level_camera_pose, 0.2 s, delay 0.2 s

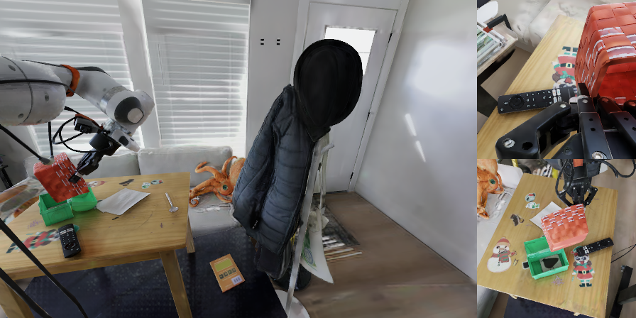R -514 301 534, -58 67 -46, -62 0 79, 3. Camera 478, 1 39 92, 100 -1 0
R371575383442567454438500579003

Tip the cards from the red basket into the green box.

R388576380465591476436495577000
